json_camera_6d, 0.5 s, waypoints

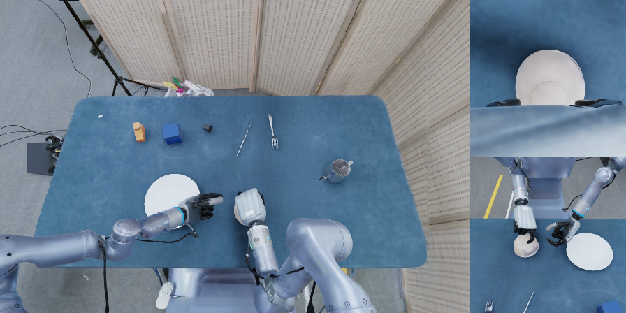R 56 174 767, 0 37 93, -43 -84 34, 63, tips -19 90 121, -31 142 133, -29 79 78, -42 81 65, -57 77 56. L -46 136 741, 89 -46 1, -4 -5 100, 30, tips 12 92 114, 30 119 143, 31 72 91, 42 74 73, 59 72 65. Camera 849, -1 -38 -93
{"right": {"position": [0.056, 0.174, 0.767], "rotation": [-0.902, 0.401, -0.159, -0.431, -0.837, 0.336], "gripper": 0.063, "thumb": [-0.019, 0.090, 0.121], "index": [-0.031, 0.142, 0.133], "middle": [-0.029, 0.079, 0.078], "ring": [-0.042, 0.081, 0.065], "little": [-0.057, 0.077, 0.056]}, "left": {"position": [-0.046, 0.136, 0.741], "rotation": [0.457, 0.887, 0.061, -0.035, -0.050, 0.998], "gripper": 0.030, "thumb": [0.012, 0.092, 0.114], "index": [0.030, 0.119, 0.143], "middle": [0.031, 0.072, 0.091], "ring": [0.042, 0.074, 0.073], "little": [0.059, 0.072, 0.065]}}

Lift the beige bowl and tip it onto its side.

{"right": {"position": [0.054, 0.180, 0.778], "rotation": [-0.902, 0.401, -0.160, -0.432, -0.836, 0.340], "gripper": 0.070, "thumb": [-0.019, 0.090, 0.121], "index": [-0.031, 0.141, 0.133], "middle": [-0.029, 0.079, 0.078], "ring": [-0.042, 0.081, 0.065], "little": [-0.057, 0.077, 0.056]}, "left": {"position": [-0.046, 0.136, 0.741], "rotation": [0.456, 0.888, 0.061, -0.036, -0.051, 0.998], "gripper": 0.036, "thumb": [0.012, 0.092, 0.114], "index": [0.030, 0.119, 0.143], "middle": [0.031, 0.072, 0.091], "ring": [0.042, 0.074, 0.073], "little": [0.059, 0.072, 0.065]}}
